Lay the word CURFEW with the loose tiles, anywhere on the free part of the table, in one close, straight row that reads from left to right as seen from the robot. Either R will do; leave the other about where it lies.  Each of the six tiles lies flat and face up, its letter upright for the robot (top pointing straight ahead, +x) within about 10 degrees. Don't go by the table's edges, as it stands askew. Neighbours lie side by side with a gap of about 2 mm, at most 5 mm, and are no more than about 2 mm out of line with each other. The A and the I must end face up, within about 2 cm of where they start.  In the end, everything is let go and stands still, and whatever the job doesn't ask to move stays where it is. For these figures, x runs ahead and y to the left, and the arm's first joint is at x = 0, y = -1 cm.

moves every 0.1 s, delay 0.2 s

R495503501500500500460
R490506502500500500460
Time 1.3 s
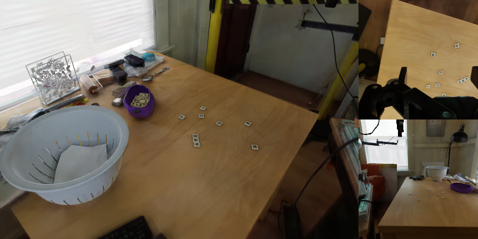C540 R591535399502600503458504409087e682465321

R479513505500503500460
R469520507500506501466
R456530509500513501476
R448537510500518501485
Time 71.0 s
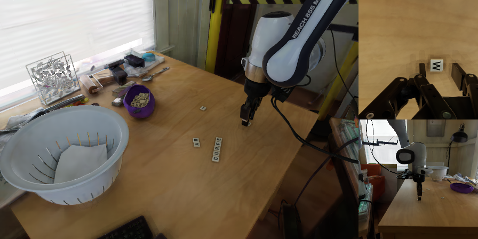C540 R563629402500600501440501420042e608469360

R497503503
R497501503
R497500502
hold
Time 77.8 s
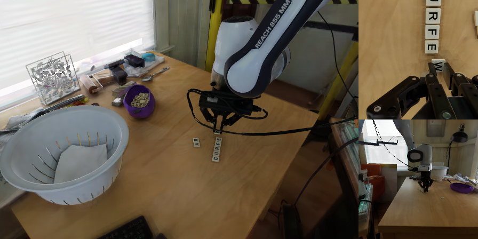C540 R535628389499600500403499525017e595474348

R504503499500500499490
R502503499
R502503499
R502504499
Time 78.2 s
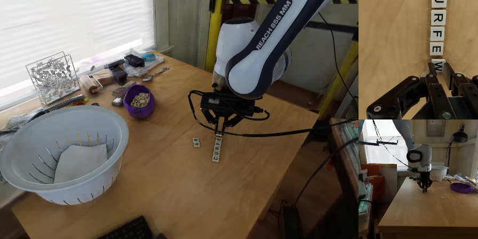C540 R536628389500600500403500525017e595474348

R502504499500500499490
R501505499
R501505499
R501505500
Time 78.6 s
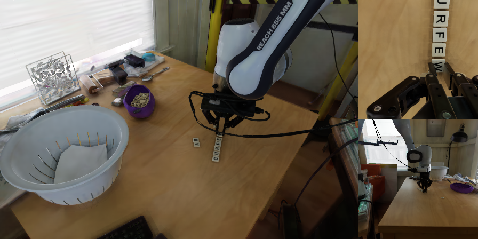C540 R537629388500600500403500525017e595474348

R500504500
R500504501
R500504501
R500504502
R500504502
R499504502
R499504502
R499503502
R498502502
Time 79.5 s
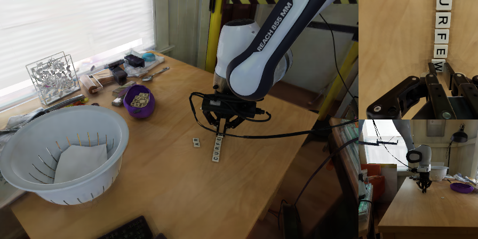C540 R537629388501600499403501525017e595474348

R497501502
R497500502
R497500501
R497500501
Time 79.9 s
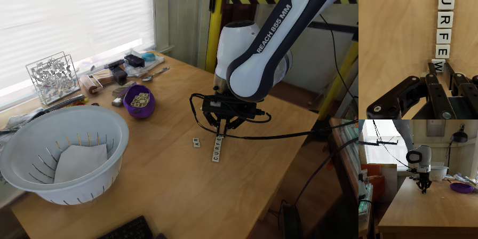C540 R537630388501600499403501525017e595474348

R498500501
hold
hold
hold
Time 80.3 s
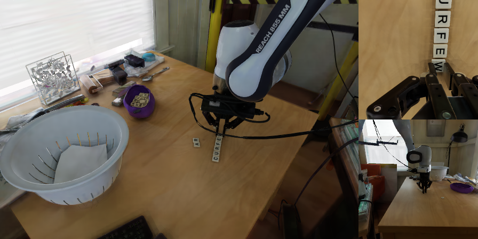C540 R537630388501600500403501525017e594474348

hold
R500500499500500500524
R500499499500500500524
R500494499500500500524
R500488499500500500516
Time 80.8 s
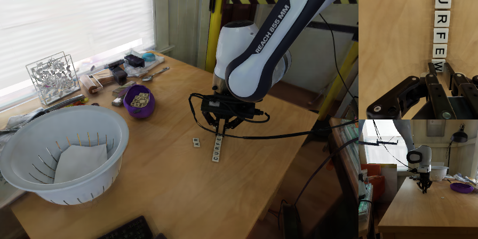C540 R537630388501600500403501525026e594474348

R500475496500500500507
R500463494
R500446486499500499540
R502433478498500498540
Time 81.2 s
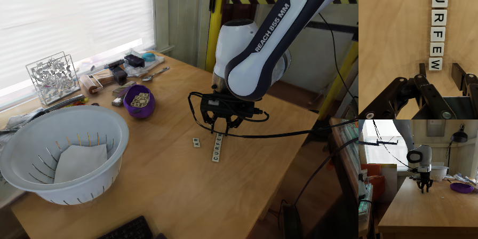C540 R535628389500600501403499524042e596473347

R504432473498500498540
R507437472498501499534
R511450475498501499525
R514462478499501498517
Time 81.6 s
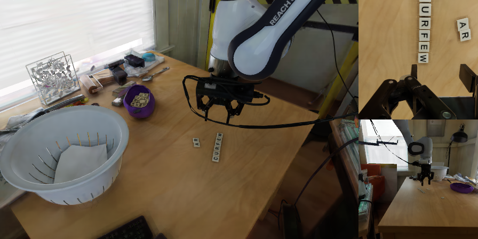C540 R531611385499600501403499524071e605466344

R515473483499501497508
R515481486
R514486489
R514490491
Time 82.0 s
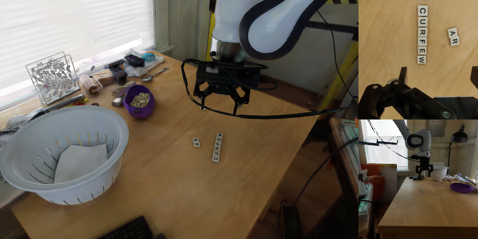C540 R531603381499600500403499524087e613462343

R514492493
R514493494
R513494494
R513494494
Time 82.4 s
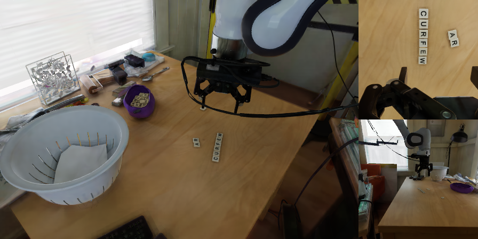C540 R531601380499600500403499524087e615461343

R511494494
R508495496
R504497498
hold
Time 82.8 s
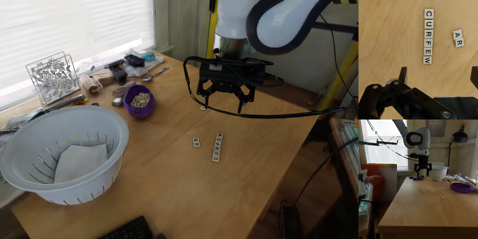C540 R534600379501600499403501525087e617461342

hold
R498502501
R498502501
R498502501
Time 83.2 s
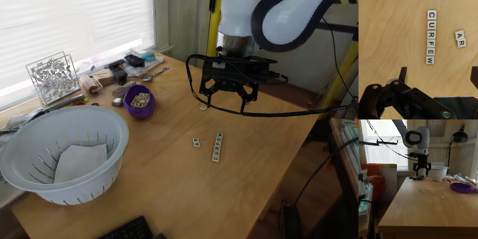C540 R535599378501600499403501525087e619460342

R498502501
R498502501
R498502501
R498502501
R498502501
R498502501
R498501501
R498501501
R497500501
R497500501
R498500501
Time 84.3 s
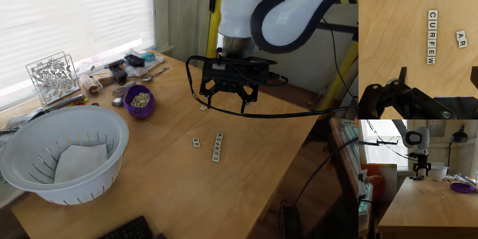C540 R535600379502600499403502525087e618460342

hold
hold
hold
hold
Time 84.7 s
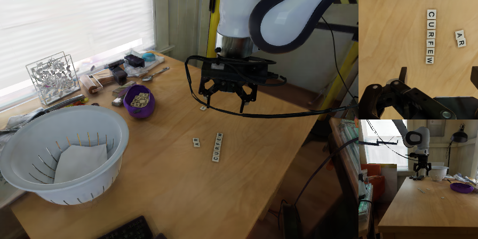C540 R534600379502600499403502525087e618460342

hold
hold
hold
hold
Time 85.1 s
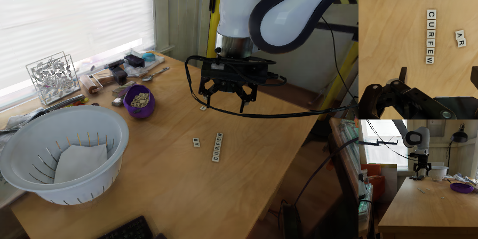C540 R534600379502600499403502525087e618460342

hold
hold
hold
hold
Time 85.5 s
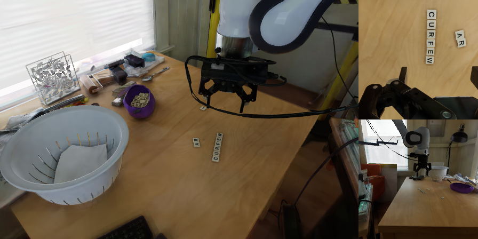C540 R534600379502600499403502525087e618460342

hold
hold
hold
hold
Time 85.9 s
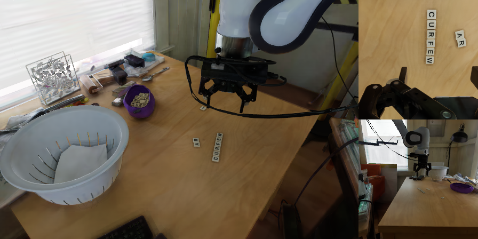C540 R534600379502600499403502525087e618460342

done
